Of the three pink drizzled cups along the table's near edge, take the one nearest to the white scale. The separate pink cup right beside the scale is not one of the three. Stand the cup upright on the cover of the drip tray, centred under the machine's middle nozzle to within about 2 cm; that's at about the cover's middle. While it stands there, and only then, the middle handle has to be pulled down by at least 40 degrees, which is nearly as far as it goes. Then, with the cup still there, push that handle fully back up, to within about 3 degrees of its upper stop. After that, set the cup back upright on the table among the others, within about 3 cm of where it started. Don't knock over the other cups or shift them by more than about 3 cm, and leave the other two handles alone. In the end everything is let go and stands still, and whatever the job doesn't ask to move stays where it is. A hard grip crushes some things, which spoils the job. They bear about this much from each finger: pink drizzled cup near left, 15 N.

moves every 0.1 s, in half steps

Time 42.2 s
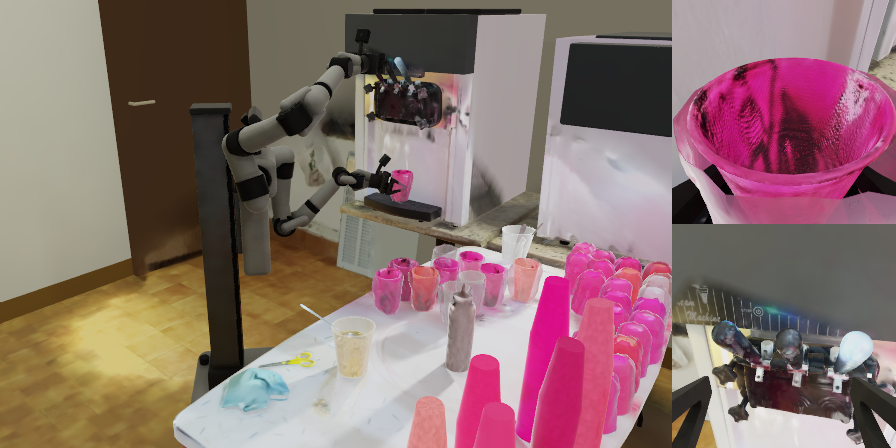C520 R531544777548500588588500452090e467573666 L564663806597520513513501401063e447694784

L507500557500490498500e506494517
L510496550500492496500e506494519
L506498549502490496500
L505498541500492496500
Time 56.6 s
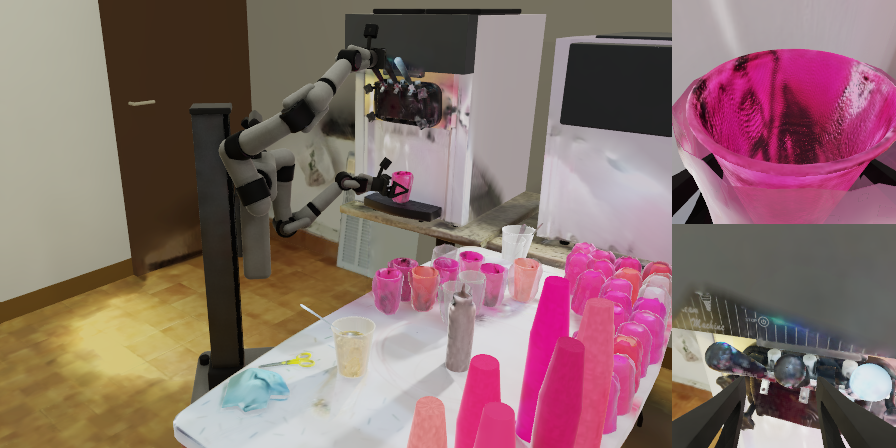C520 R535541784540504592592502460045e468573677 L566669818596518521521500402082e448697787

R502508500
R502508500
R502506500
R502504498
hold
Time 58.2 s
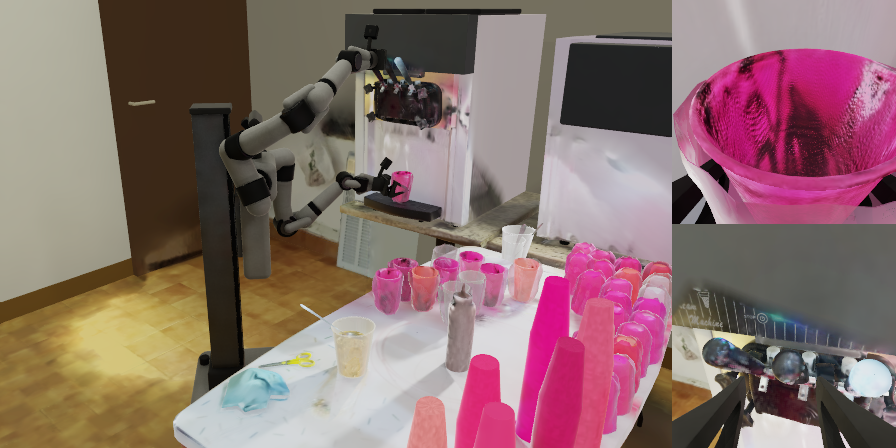C520 R535542783540504591592502460045e468573677 L567670820596518522522500402071e449696788

L500498500500500500495
L502498498500500500495
L500498498500500500495
L500500500500500500495
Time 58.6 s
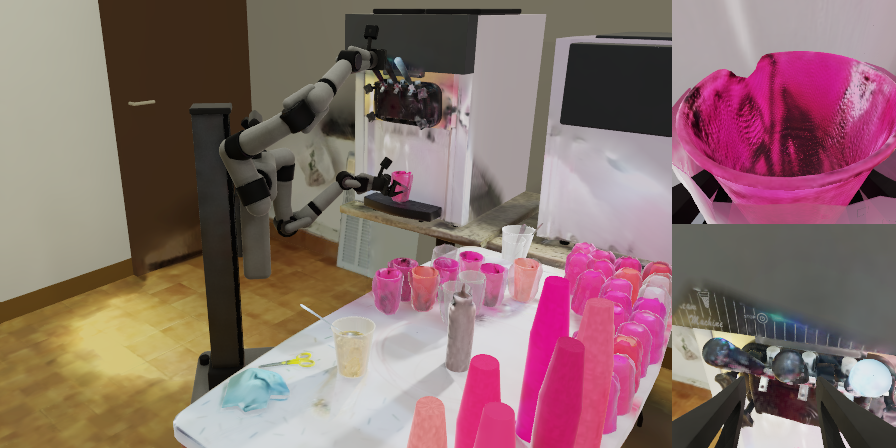C520 R535542783540504591592502460045e468573677 L567669820596518522522500402063e449696788

L500500500500500500495
L500500500500500500495
L500500500500500500495
L500500500500500500495
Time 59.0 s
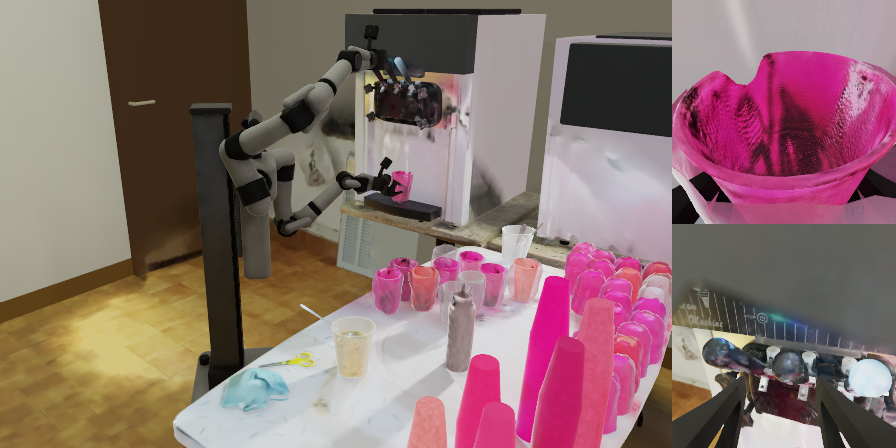C520 R535542783540504591592502460045e468573677 L567669820596518522522500402061e449696788

L500488500500500500508
L500476500
L497466471500506500500
L492462445500512498500
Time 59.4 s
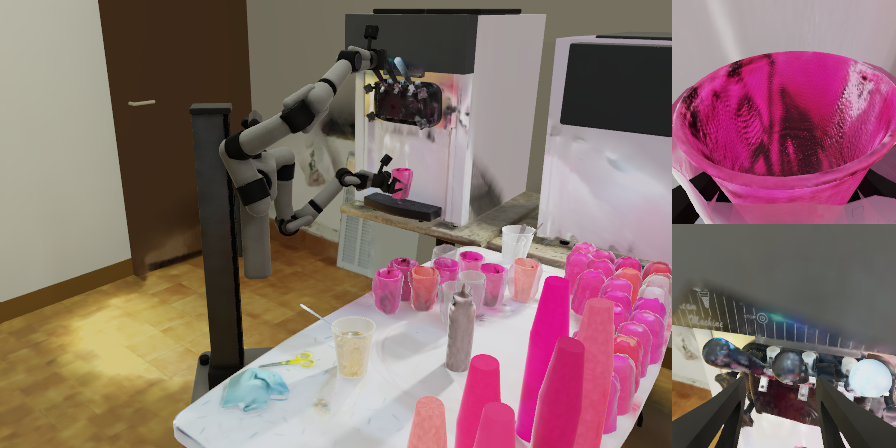C520 R535542783540504591592502460045e468573677 L567665817596518519519501402062e450695788

L493468435500512498500
L495486435500512500500
L498500429500514502500
L498504431500514502500
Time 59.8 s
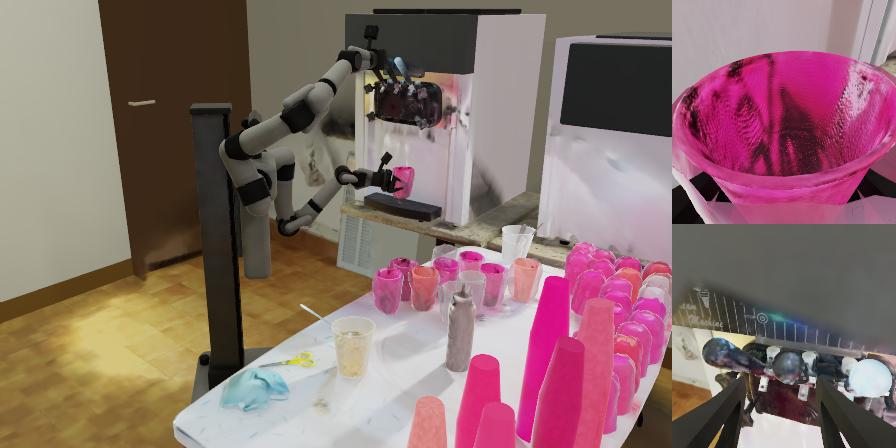C520 R535542783540504591592502460045e468573677 L567661802598517510510501400062e450696787

L500508434500514500500
L502512432500514502500
L502512432500512502500
L503506436500512500500
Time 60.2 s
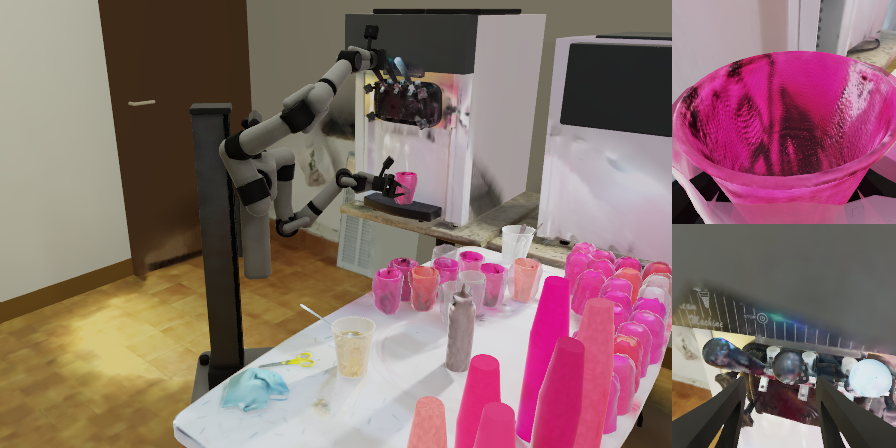C520 R535542783540504591592502460045e468573677 L567662787598518499499500400062e450696786

L506506434500512500500
L507506436500512500500
L507508436500512500500
L507504436500510498500
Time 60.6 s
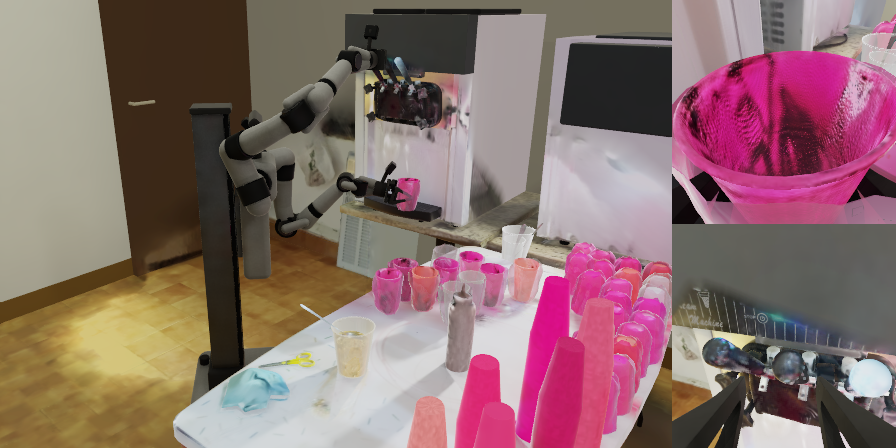C520 R535542783540504591592502460045e468573677 L568664773598518489489500401062e450696785

L508502434500512498500
L505504436500512500500
L501502436500512498500
L502502434500512498500
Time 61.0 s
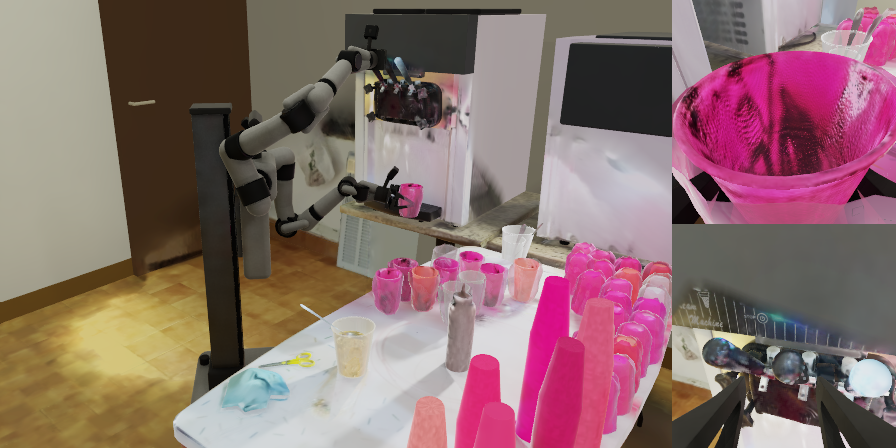C520 R535542783540504591592502460045e468573677 L568666758596518479479500402062e451695784

L497508435500512500500e503502478
L493506435500512498500e501502478
L492508431498516500500
L488520432500516502500
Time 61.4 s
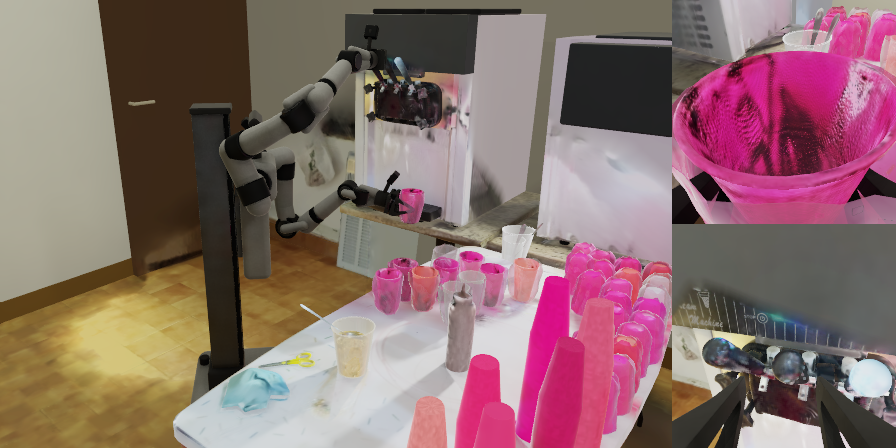C520 R535542783540504591592502460045e468573677 L567667745594518471470501405062e452695781

L486520434500514500500
L484516432500514500500
L485524438500514502500
L483524438500514500500
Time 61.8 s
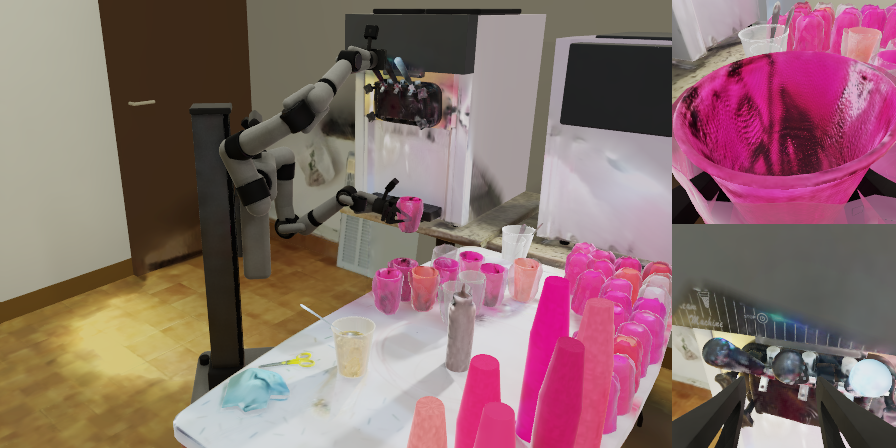C520 R535542783540504591592502460045e468573677 L564670730590518461460501408062e451695780

L481524437500512500500e488506482
L481526435500514500500e490506481
L484524434498516502500
L485520436498514500500
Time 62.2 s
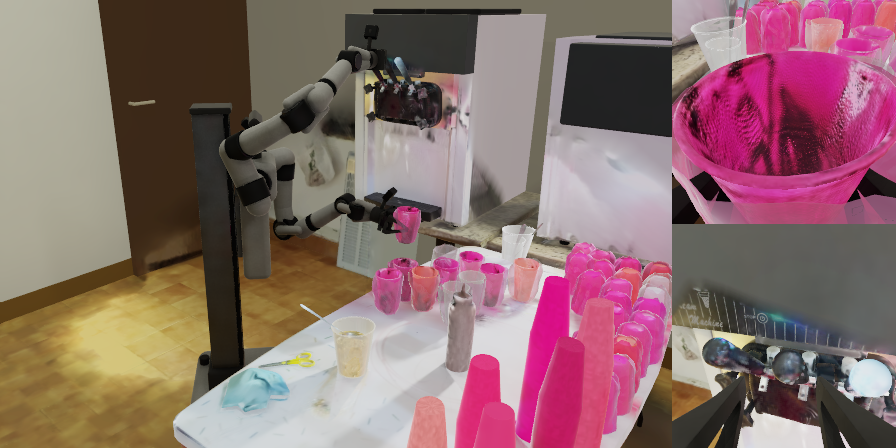C520 R535542783540504591592502460045e468573677 L560675717586518452451501413062e450696778

L488518432498514500500
L488518430500516500500
L490516432500516500500
L494510433498514498500
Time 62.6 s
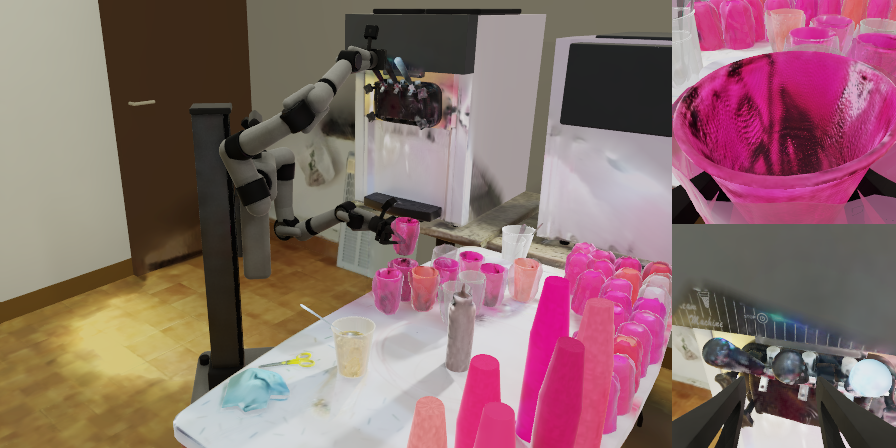C520 R535542783540504591592502460045e468573677 L557680704580519443442500418062e451695775

L494506429498512498500
L494504429500512498500
L498502429498514498500
L504504430498514498500
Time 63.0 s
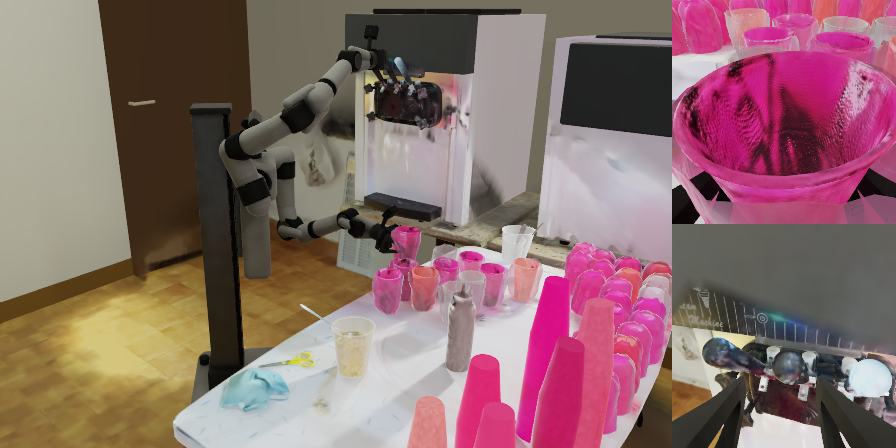C520 R535542783540504591592502460045e468573677 L557683689575519436435500424062e455694770

L502506430500514500500
L516512435500512498500
L531520443498510498500
L534526450498508500500
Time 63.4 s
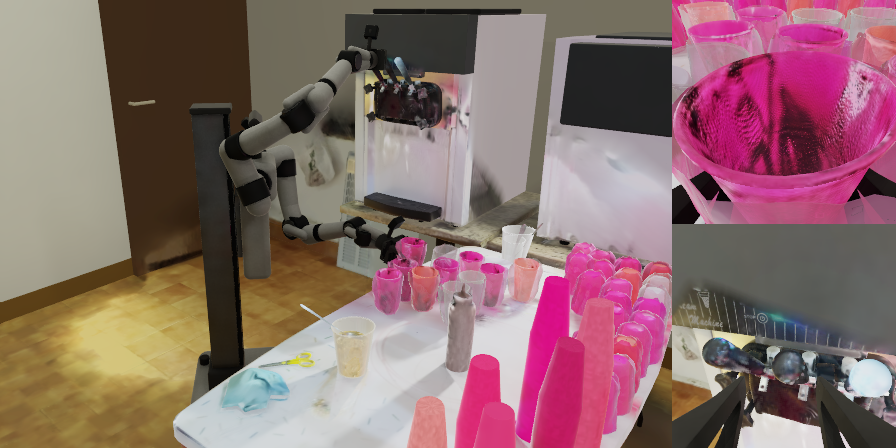C520 R535542783540504591592502460045e468573677 L560688677569519431429500429062e460691765

L521520474
L507514491
L502518500
L502524500
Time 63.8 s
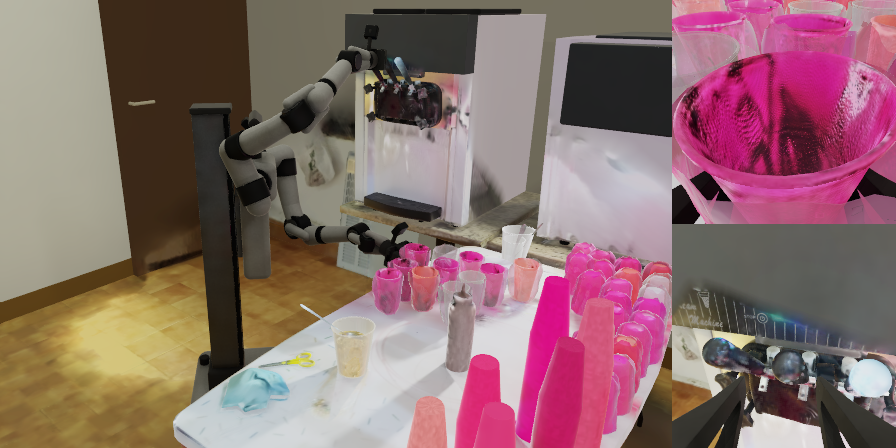C520 R535542783540504591592502460045e468573677 L562691674569518430429501430062e461689763

L502514502500500500516
L500508502500500500516
L500504502500500500510
hold
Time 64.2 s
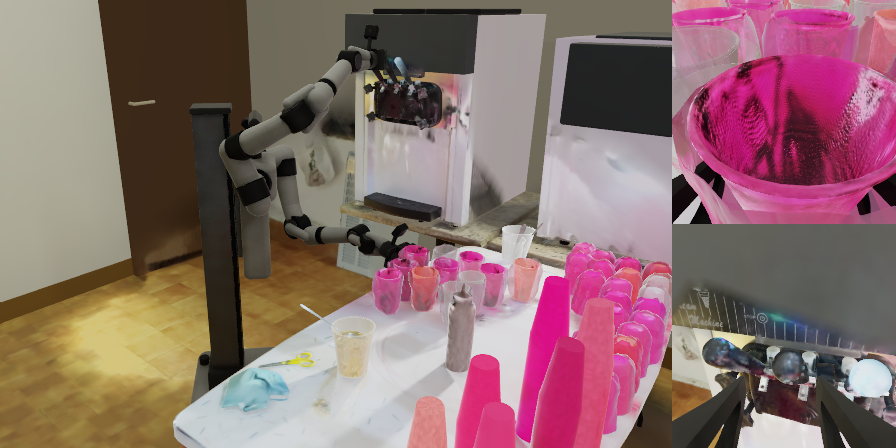C520 R535542783540504591592502460045e468573677 L562692674569518430429501430077e461689763

hold
hold
hold
L488498513500500500509
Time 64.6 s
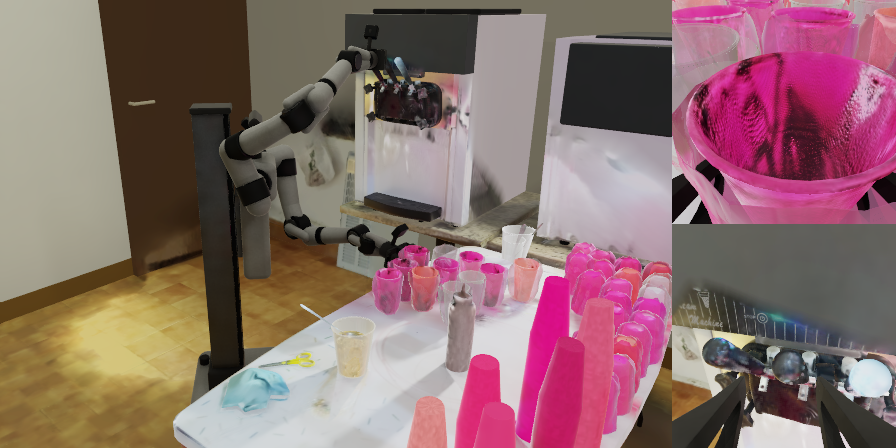C520 R535542783540504591592502460045e468573677 L562692675569518430429501430079e460690763

L475496525500500500509
L457498539500500502505
L444506546
L460510532
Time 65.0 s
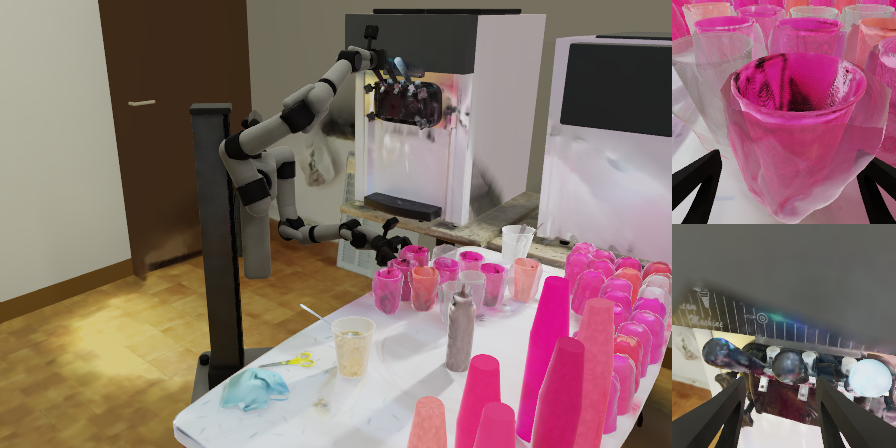C520 R535542783540504591592502460045e468573677 L555689682569516430429501430085e455694770

L466498530
L462486532
L464478532
L473498521
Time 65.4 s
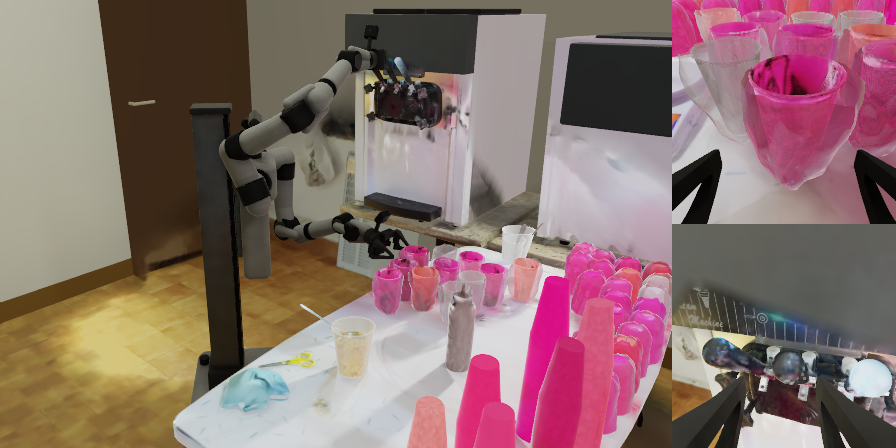C520 R535542783540504591592502460045e468573677 L549685689570516430429501430085e451695775

L474478519
L469450523
L480458514
L490492503
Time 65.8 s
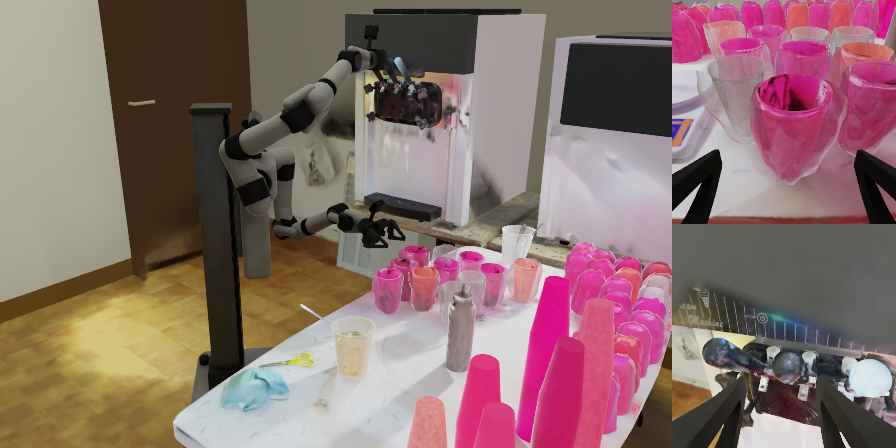C520 R535542783540504592592502460045e468573677 L545678692570516430429500429085e449696778

L494512497
L496506498
L496504498
L496504498
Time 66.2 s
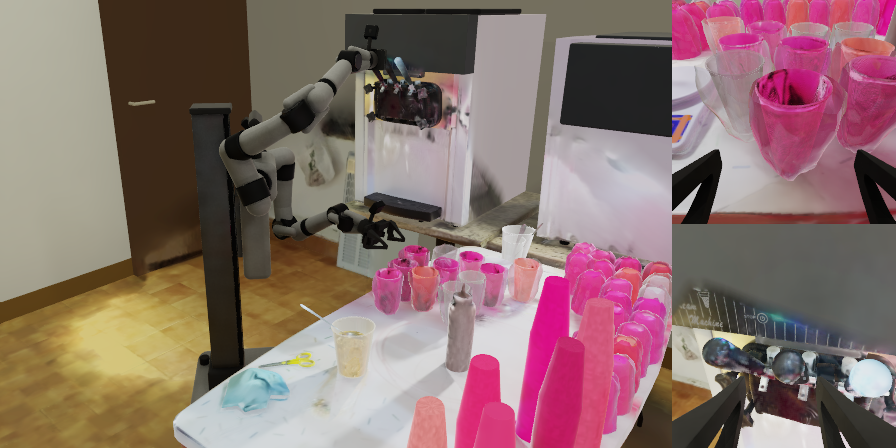C520 R535542783540504592592502460045e468573677 L545679692569517430429500430085e449696778

L498504498
hold
hold
hold
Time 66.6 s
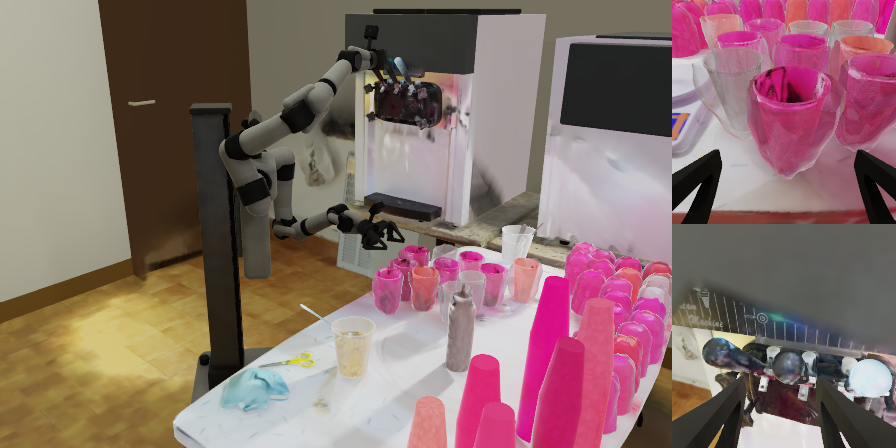C520 R535542783540504592592502460045e468573677 L544679692569518430429500430085e449696778

hold
hold
hold
hold
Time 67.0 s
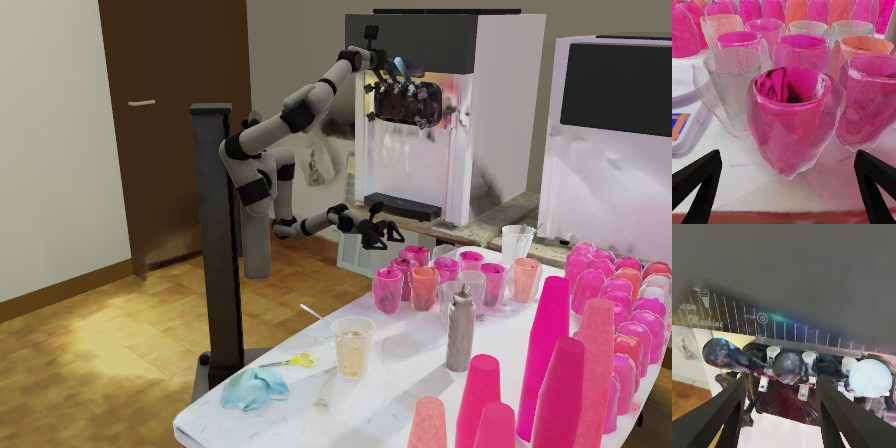C520 R535542783540504591592502460045e468573677 L544679692569517430429500430085e449696778

hold
hold
hold
hold
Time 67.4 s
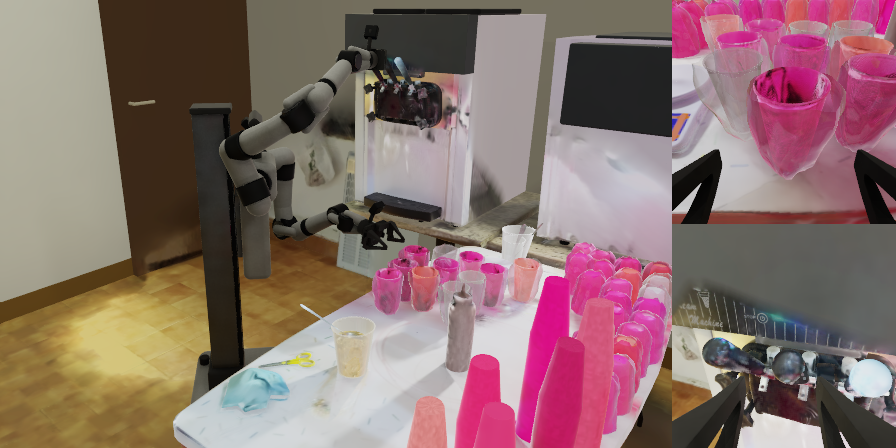C520 R535542783540504591592502460045e468573677 L544679692569517430429500430085e449696778

hold
hold
hold
hold
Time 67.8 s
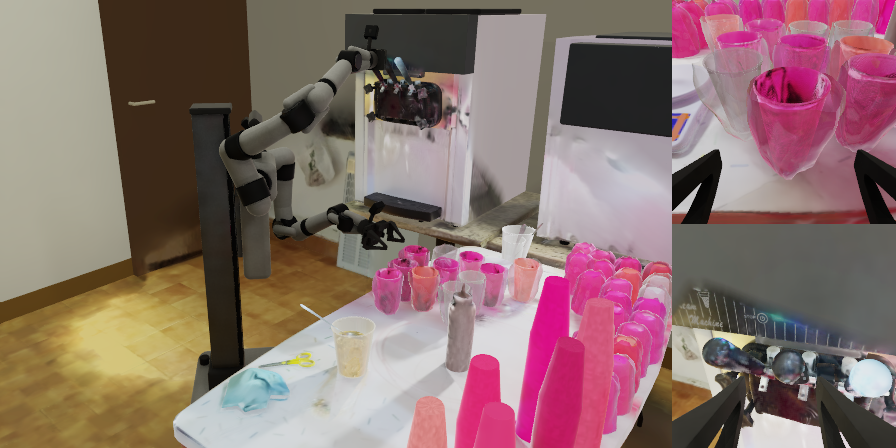C520 R535542783540504591592502460045e468573677 L544679692569518430429500430085e449696778

done
